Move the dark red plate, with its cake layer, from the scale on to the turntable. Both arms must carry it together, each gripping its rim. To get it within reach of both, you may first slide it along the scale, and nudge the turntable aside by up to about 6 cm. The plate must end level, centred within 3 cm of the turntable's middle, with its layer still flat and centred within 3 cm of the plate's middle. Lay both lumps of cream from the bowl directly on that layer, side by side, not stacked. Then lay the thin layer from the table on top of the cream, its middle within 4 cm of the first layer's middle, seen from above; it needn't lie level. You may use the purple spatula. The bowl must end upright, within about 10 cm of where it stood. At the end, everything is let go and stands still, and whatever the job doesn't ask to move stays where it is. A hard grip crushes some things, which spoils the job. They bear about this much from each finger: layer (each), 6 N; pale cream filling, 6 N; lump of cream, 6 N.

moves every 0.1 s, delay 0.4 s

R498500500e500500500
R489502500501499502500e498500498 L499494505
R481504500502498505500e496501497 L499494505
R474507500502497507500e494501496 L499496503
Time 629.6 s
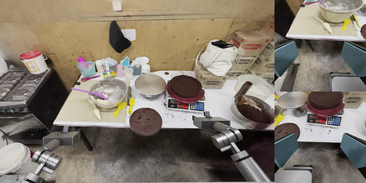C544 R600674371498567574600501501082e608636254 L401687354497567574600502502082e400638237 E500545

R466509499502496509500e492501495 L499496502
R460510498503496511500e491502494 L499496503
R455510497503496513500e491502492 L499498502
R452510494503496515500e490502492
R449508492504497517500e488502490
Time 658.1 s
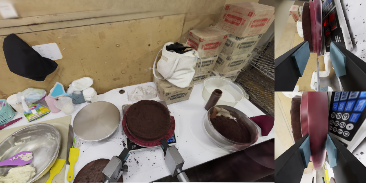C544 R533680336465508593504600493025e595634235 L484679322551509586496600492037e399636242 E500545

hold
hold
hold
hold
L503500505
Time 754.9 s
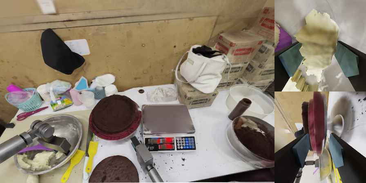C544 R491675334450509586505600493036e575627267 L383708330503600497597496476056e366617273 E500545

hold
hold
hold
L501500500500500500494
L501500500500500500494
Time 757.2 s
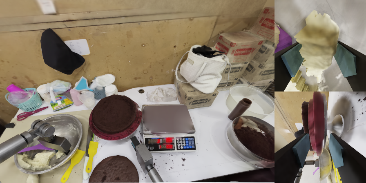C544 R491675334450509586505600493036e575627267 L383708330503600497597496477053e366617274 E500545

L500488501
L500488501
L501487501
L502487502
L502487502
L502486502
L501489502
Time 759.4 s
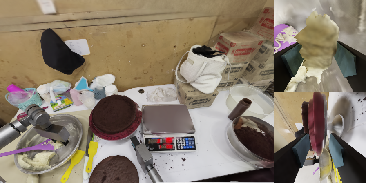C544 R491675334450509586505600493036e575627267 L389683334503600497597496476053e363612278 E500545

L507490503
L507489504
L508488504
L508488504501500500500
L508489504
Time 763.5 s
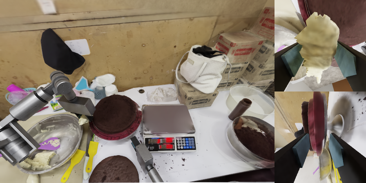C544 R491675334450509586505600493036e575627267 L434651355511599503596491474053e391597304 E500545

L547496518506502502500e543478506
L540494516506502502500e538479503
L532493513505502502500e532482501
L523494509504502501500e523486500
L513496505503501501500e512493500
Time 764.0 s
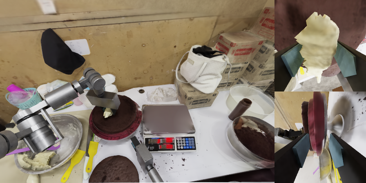C544 R492675334450509586505600493036e575627267 L463652367511599511595493471053e413588310 E500545

L504499502e504498500
hold
hold
hold
hold
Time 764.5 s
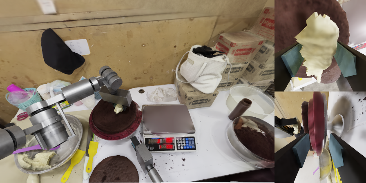C544 R492675334450509586505600493036e575627267 L473650372509598517595497468053e425581311 E500545

L501503501
L501506502
L501506501
L501506501
L501505501
L500505501
L500504501
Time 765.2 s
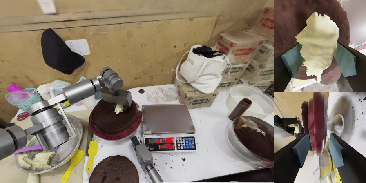C544 R492675334450509586505600493036e575627267 L473651372509598517595497469053e427580311 E500545

L500503501e504505497
L501503501e504505497
L503504500
L501504500
L500503500
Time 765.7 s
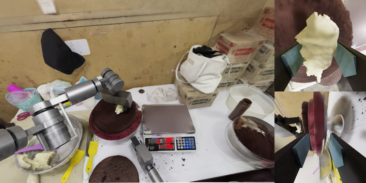C544 R492675334450509586505600493036e575627267 L474653374509598519595498468053e428580310 E500545

L500503501
L500503501
L500503500
L500503500
L501503501
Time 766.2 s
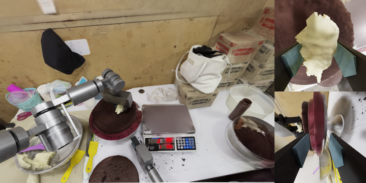C544 R492675334450509586505600493036e575627267 L474654374508598518595498469053e430580310 E500545

L501503501
L501502500
L500503501
L500502501
hold
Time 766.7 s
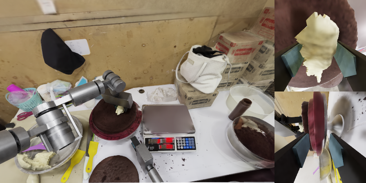C544 R492675334450509586505600493036e575627267 L474656374508598518595498469053e431580309 E500545

hold
hold
hold
L500500500500500500514
L500500500500500500514
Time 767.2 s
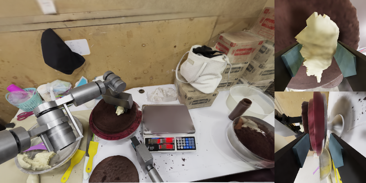C544 R492675334450509586505600493036e575627267 L474657374508598518595498469053e432580309 E500545

L500501500500500500506
hold
hold
hold
L499494499
L499488498
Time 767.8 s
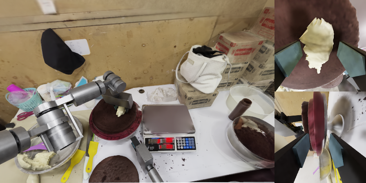C544 R492675334450509586505600493036e575627267 L474657374508598518595498468066e432580309 E500545

L499489499
L499489499
L498487499
L498487499
L498486498
L497486498
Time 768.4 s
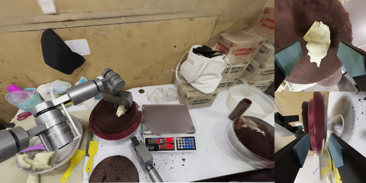C544 R492675334450509586505600493036e575627267 L474652373509598518595497468066e429580310 E500545

L498488499
L496489498500500500516
L494489497500500500516
L494488498500500499506
L494488498
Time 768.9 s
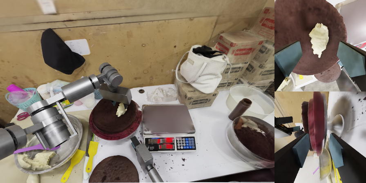C544 R492675334450509586505600493036e575627267 L473645372509598518595497468066e426580311 E500545

L494488497
L494490497
L494489498
L494489497
L495490498
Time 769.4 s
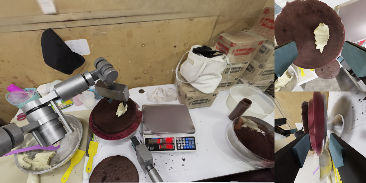C544 R492675334450509586505600493036e575627267 L470638371509598517595497468082e421580312 E500545

L497495499
hold
hold
hold
L495503501e499504499
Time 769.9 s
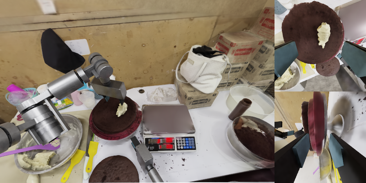C544 R492675334450509586505600493036e575627267 L467634369509598518595497468082e418580313 E500545

L479509501499499502500e494513497
L458517501498498504500e487523494
L437527499496496506500e480534489
L416535492494493508500e476541484
L400540480492490509500e472546477
L389543464490488511500e471547471
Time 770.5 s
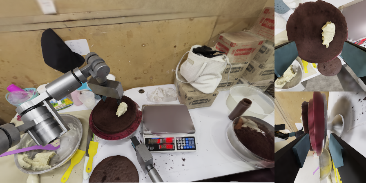C544 R492675334450509586505600493036e575627267 L458636370506598517595499469082e414586310 E500545

L384541447487486512500e472545467
L390535434485484512500e474539466
L403526426485484511500e477533466
L421517428486486509500e481526469
L443510441488488507500e486518476
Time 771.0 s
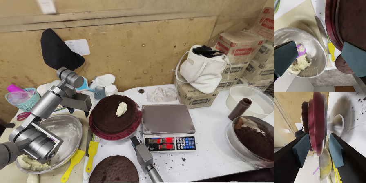C544 R492675334450509586505600493036e575627267 L403656355485599499598515486082e402606299 E500545

L469504463493493504500e492510486
L489502486498497502500e497504494
L498501498
hold
hold
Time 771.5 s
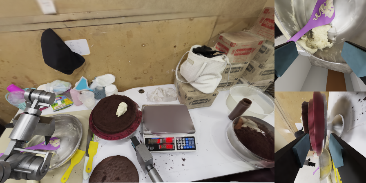C544 R491675334450509586505600493036e575627267 L366664322474592472596528503082e393619286 E500545

hold
L500506500499501501500
L500512500498501502500
L500514500498501503500
L501509500
L501509499498501502500
L500513500498501503500
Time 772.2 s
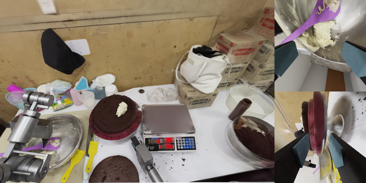C544 R492675334450509586505600493036e575627267 L366666322472591471595530503082e393620284 E500545

L500514500498501503500
L501514499498501503500
L501514499498501504500
L500514500498501504500
L500512500498501503500
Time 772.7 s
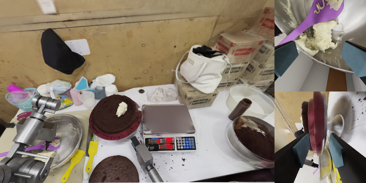C544 R492675334450509586505600493036e575627267 L366672322467589469594535500082e394621284 E500545

L500511499
L499511499499501502500
L499511499
L499510498499501501500
L499508498499500502500
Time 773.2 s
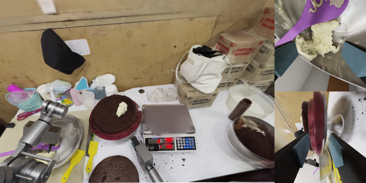C544 R492675334450509586505600493036e575627267 L366679322462586467592540498082e396621284 E500545

L499507499
L500507500499501501500
L500506499
L500505499499500501500
L499504500
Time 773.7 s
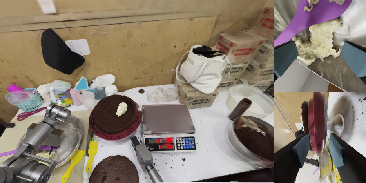C544 R492675334450509586505600493036e575627267 L366684321459584466590543496082e396621283 E500545

L499503499
L499503499
L498504499
L498504498
L499503499
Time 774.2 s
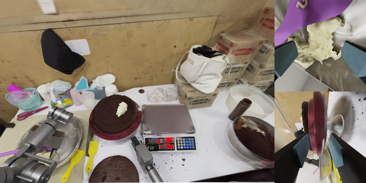C544 R492675334450509586505600493036e575627267 L365687320457583464590544495082e396621283 E500545

L499502499
L499502499
L499503499
L499503499
L499502499
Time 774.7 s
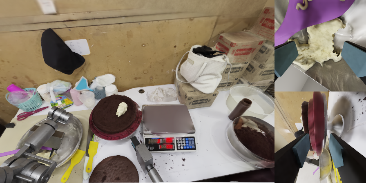C544 R492675334450509586505600493036e575627267 L365688321457583465590544495082e396621283 E500545

L498502499
L499503499
L499503499
L499503499
L499502499
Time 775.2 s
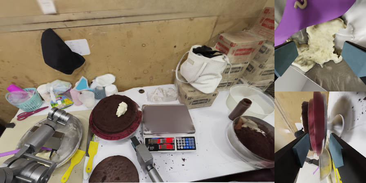C544 R492675334450509586505600493036e575627267 L364689320457583465590544495082e396622283 E500545

hold
hold
hold
hold
L498504498
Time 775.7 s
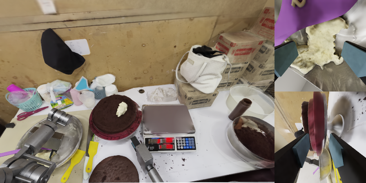C544 R492675334450509586505600493036e575627267 L364690320457583465590544495082e396622283 E500545

L497508497
L497508496
L497507497
L497506497
L497505497
L497505498
L498505498
L498504498
